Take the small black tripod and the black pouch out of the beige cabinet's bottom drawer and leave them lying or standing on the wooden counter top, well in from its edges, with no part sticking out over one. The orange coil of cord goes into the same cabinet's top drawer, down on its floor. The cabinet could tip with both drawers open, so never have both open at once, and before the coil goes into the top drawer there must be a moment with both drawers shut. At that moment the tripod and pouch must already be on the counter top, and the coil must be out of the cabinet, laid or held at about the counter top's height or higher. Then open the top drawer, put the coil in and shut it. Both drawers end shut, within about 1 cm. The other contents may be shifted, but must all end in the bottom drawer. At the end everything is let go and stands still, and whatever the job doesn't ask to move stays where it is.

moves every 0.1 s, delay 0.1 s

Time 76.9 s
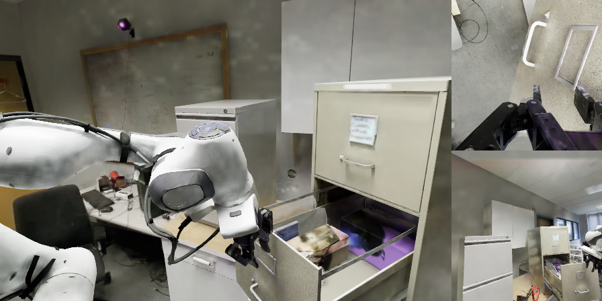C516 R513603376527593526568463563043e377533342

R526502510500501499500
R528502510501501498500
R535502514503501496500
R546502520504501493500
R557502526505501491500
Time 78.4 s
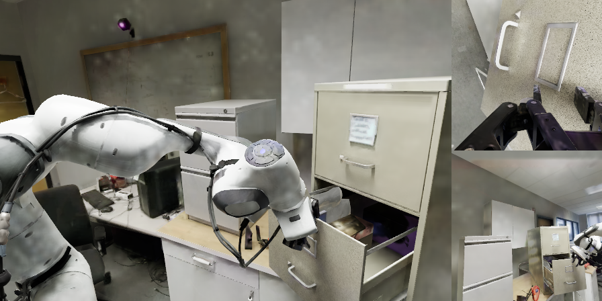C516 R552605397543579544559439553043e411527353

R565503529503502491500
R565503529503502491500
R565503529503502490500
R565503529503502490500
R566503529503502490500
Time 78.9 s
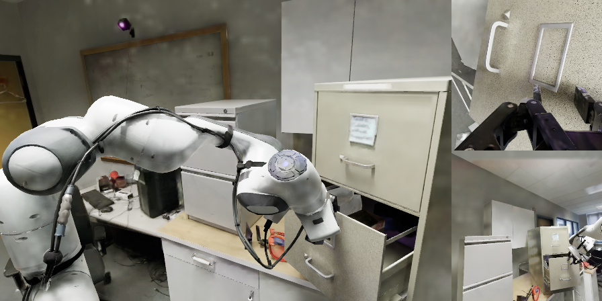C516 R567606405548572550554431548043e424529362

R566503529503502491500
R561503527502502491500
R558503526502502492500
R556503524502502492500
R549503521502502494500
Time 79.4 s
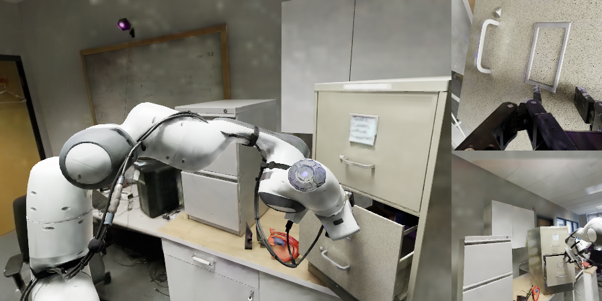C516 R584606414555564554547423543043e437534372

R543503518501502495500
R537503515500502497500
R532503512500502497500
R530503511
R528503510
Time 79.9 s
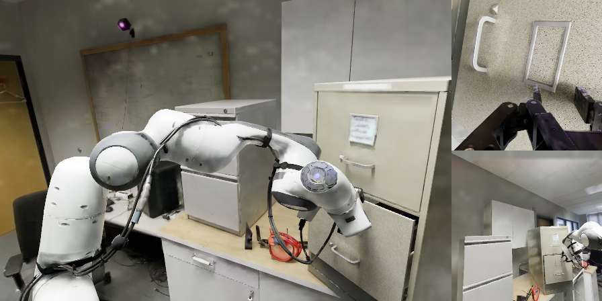C516 R592606418557562554545422543043e443538377

R528503510
R528502511
R524502509
R520502507
R502492498505500502500
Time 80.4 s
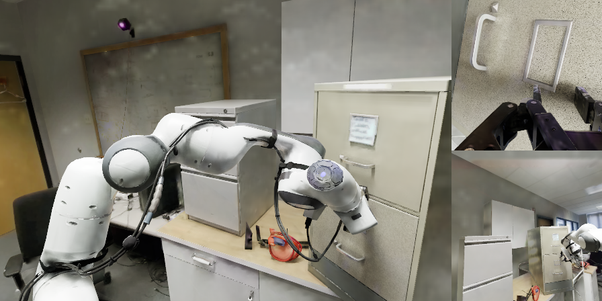C516 R597606420558562553544422544043e446540378

R485483489509497503500
R471467483513494504500
R459455477515492504500
R457442481516490504500
R459436487517490504500
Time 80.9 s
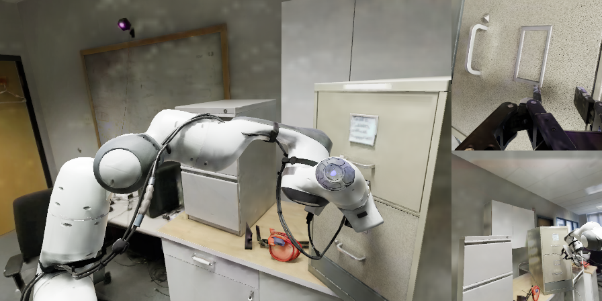C516 R592595417552556564544418537043e444538374

R469434497516490504500
R479436504515491505500
R489441507514492506500
R498444508512493506500
R502465504508496505500
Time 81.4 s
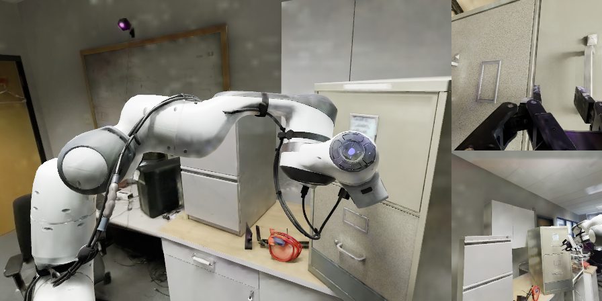C516 R584568419540543581541413526043e438534367

R505485499504499505500
R507502497502501505500
R507509496501501505500
R507510496501501504500
R506508495501502504500
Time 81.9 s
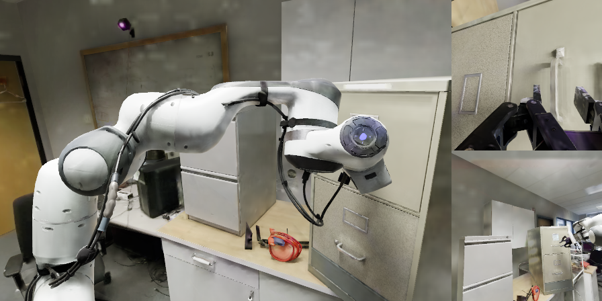C516 R584562420538541583542412524043e439534367

R505506495500502503500
R503503497
hold
hold
R498499501
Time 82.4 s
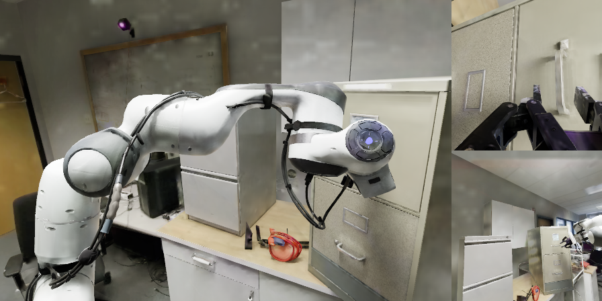C516 R585564419538541583545413523043e441535367

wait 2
R499501499
R499501499
R499501499
R499501499
R499501499
R505505511
R512508523
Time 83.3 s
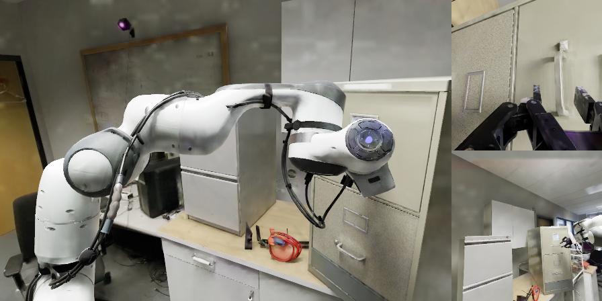C516 R585564420538542583545414523043e441535367

R517510529
R522512531
R521511526
R519508520
R514503513
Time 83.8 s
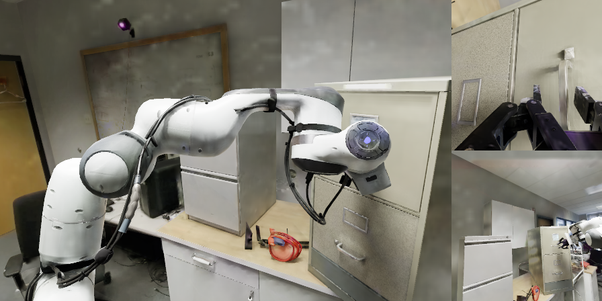C516 R589568428536543583545414525043e445537370

R511499508
R509498506502502499460
R507497505502502499460
R507498504502502499460
R507499504502502499469
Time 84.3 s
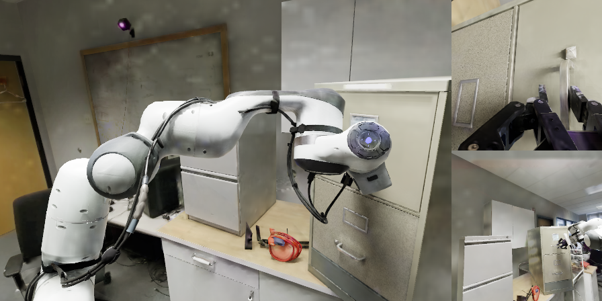C516 R590567430537543583545414525018e446539371

R506500504502501499478
R503504503501500500488
R503505503501500500489
R503505503501500500489
R503505503501500500489
R503505503
R503505503
R503505503
R503505503
R498505500
R493505497
R486505494
R478505490
R465505483
R452505476
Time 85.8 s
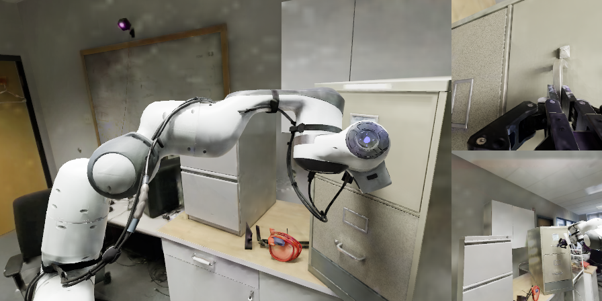C516 R590567429539542582544413523012e444537370

R450505475
R442505470
R436505468
R433505466
R429505464
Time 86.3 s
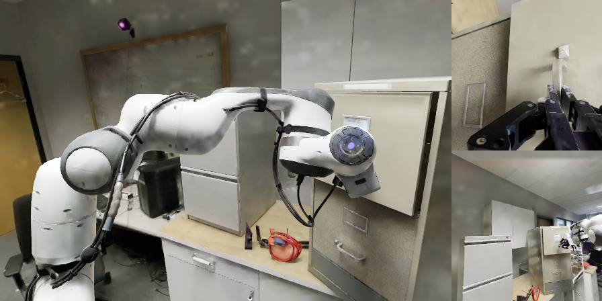C516 R579567424539540583544413522012e434532365

R426505462
R438505468
R438505469
R438505468
R434505466
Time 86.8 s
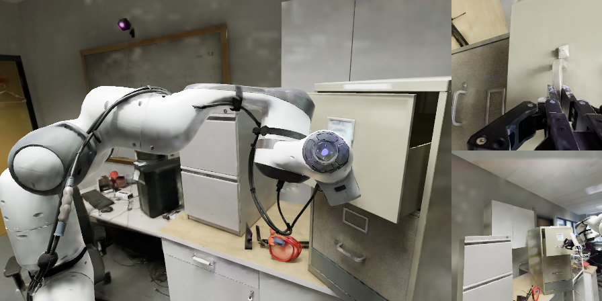C516 R565567417539541583545413522012e420528358

R432505465
R429504463
R427504462
R427504462
R427504462
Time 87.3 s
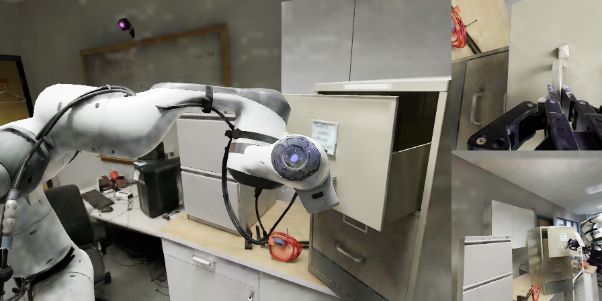C516 R550567409538541583545413522012e406527351

R427504462
R429504463
R428504463
R428504462
R429504463
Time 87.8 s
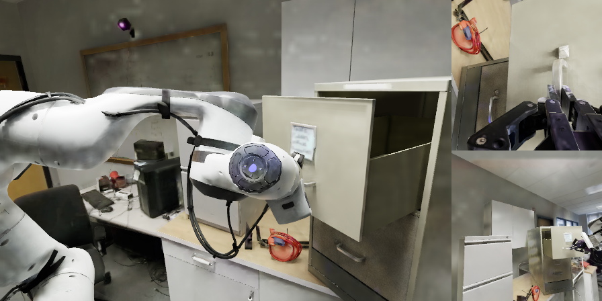C516 R535567401538541583545413522012e391529344

R429504463
R429504463
R436504466
R440504468
R443504470
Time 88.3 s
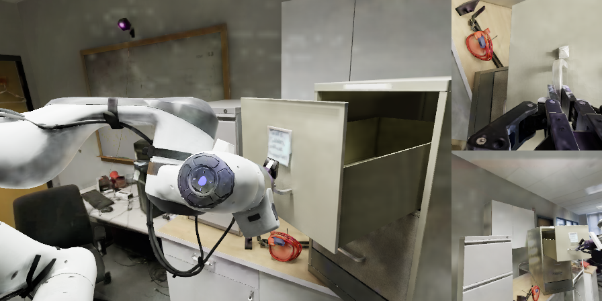C516 R519567392538541583545413522012e375534340

R449504473
R453504475
R462504480
R470504484
R477503488499500499537
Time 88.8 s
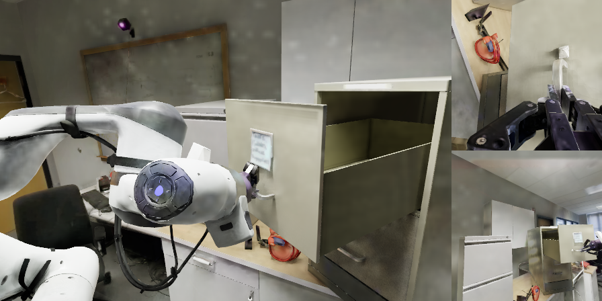C516 R509567387538541583545413522012e364540340

R481503490499499500537
R482503491499499500536
R485502495499499500527
R487499494500499500518
R490497492500499500509
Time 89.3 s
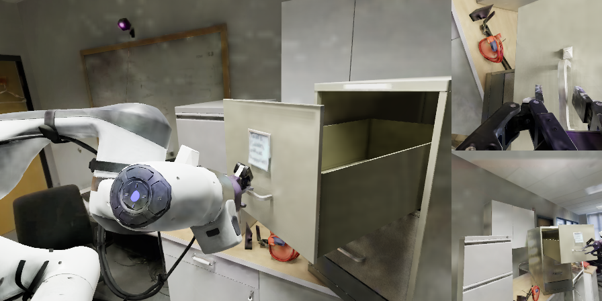C516 R504567384538541583544413523048e359543340

R493495489
R498496491
R499496492
R501496493
R501496493
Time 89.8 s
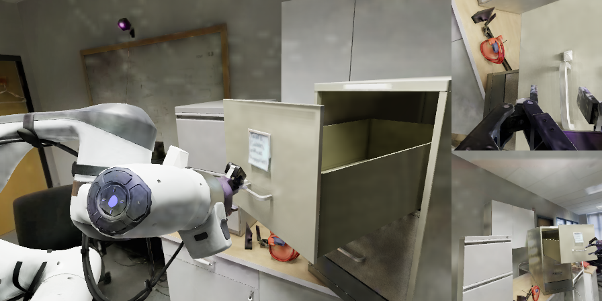C516 R501565380538541583544413523049e356545340

R502495493
R502493492
R502493492
R503493493
R505493495
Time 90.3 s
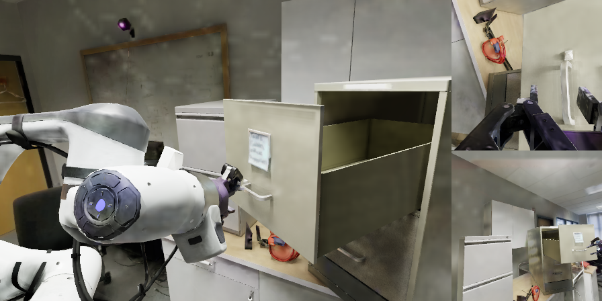C516 R499565377538541583544413522049e355546340

R506494498
R507495499
R507496499
R507496499
R507497500
R507498500
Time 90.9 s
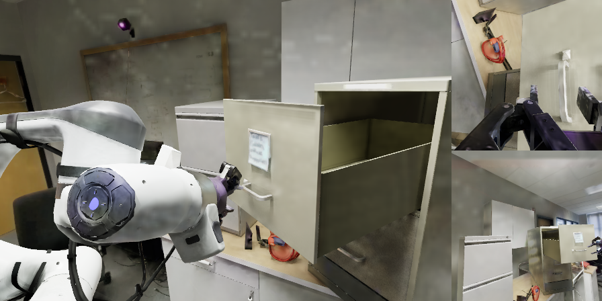C516 R499563376538540583544413522049e355546340

R506500501
R505501502
R503500502
R501499503
R499498503
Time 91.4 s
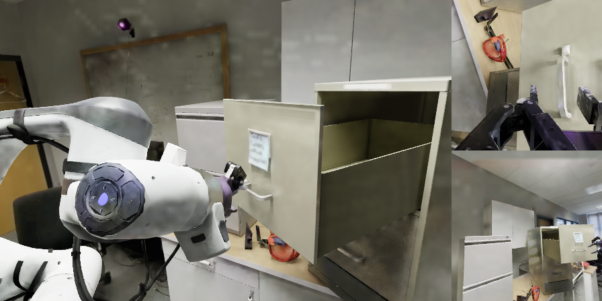C516 R501564376538542583545414523049e357544340

R499499502
R498499501
hold
hold
hold
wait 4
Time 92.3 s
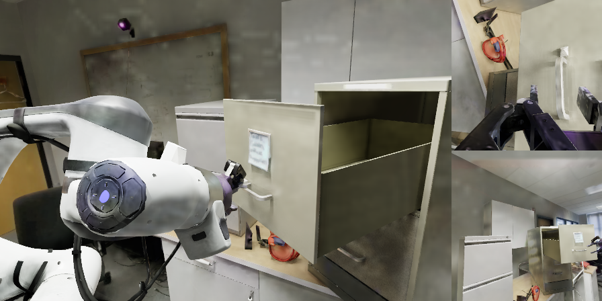C516 R500563376538541583544413523049e357544340

hold
R500502501
R500502501
hold
hold
hold
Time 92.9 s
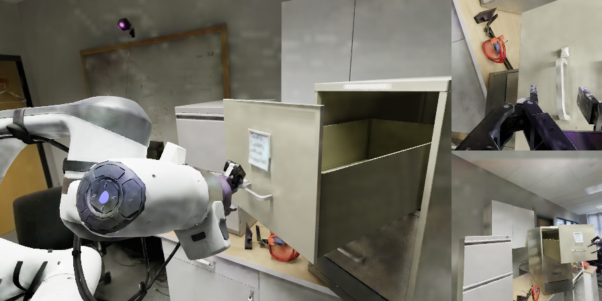C516 R500563377537541583544413523049e357545340

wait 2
R500501501e499501499
R496503504498499501500e498503494
R491505510496498503500e497507487
R485508515493496505500e496512477
R480511519490495507500e495517467
R476512520489495508500e496523457
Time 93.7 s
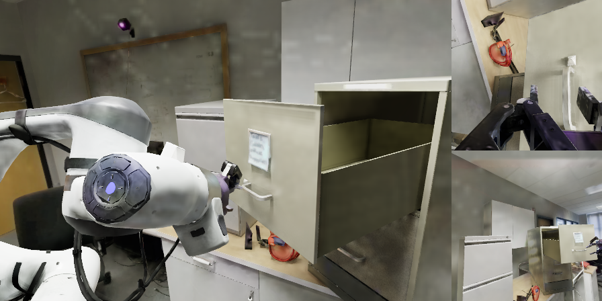C516 R497566381532548582546417530049e356547335

R474513520488495508500e498528447
R473513518488496507500e503534439
R474513517488497505500e509539433
R477511516488498503500e516543429
R481509515490500501500e525547428
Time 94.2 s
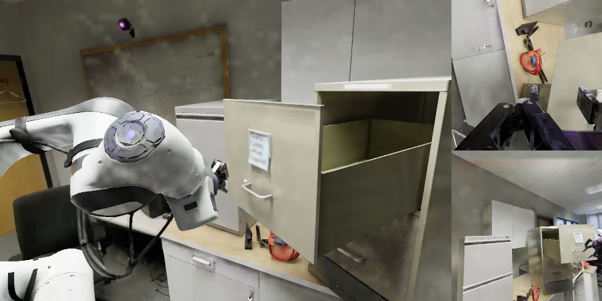C516 R487571388522565573549428549049e359556317

R486506515492501499500e534549428
R490503516494502497500e542551431
R494501517497503496500e549552435
R497498518500503495500e555552442
R500495519503503494500e558552449
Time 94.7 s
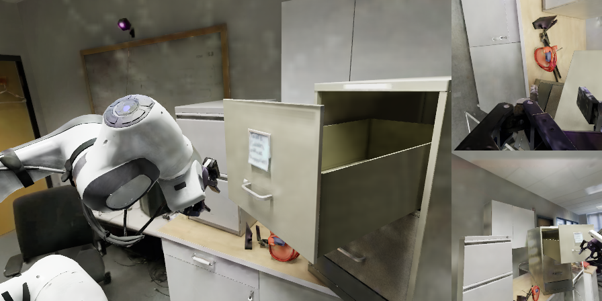C516 R484573396527572564546432557049e374572294

R502493520505504494500e559550457
R502492520506504495500e558546466
R502492519507503496500e554542473
R502492516507503497500e547536480
R503494512507502498500e537529486
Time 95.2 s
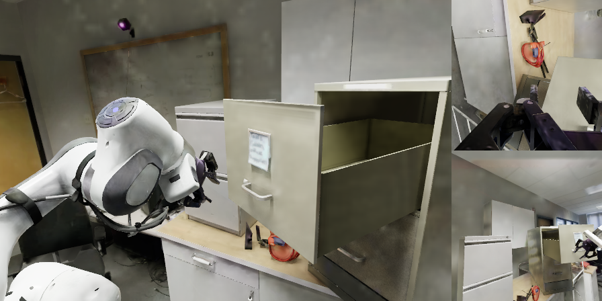C516 R484570403534567566543427553049e390584282

R503496508505502499500e526521491
R504498503504502500500e515514495
R504500500502502500500
R505501498
R505502498
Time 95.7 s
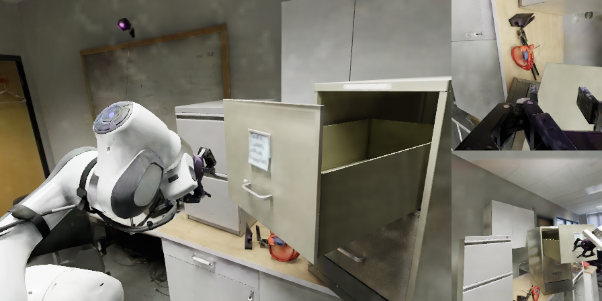C516 R484568405535564569541424550049e397590280

R506502498
R506502498
R505502499
R503501500
hold
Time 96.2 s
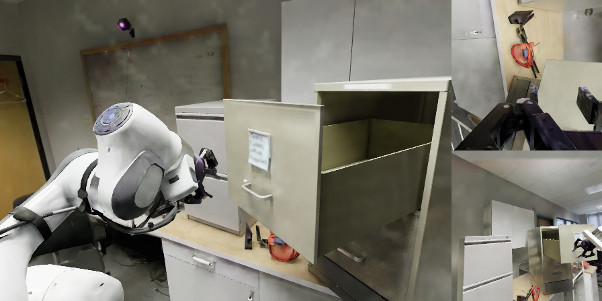C516 R485569404536564568543424549049e397590280

hold
hold
hold
hold
hold
R494506512496500500512
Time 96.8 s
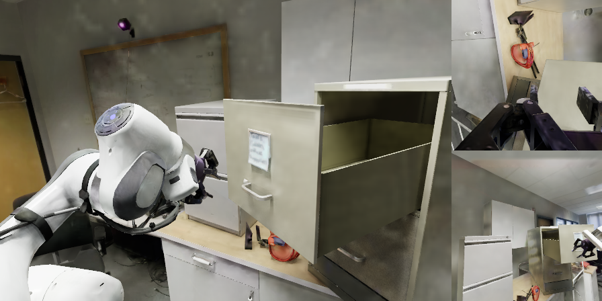C516 R485569405536564568543424549049e398590280

R488512524492500499512
R485515532490500499510
R486518539487501498500e498450516
R489520541486501497500e498440520
R492523543484502497500
